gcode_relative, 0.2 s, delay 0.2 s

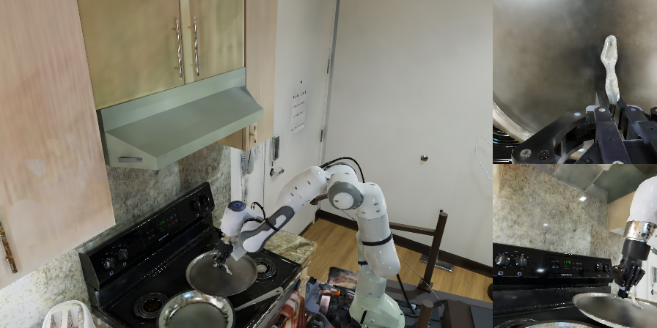R 629 80 209, 25 -5 -97, 30 95 3, 11. Camera 81 1318 1340, 30 -85 -43, -94 -33 0

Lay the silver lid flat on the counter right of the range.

G91 G1 X0.6 Y0.1 Z-0.2 A0.0 B0.0 C0.0 S0.0
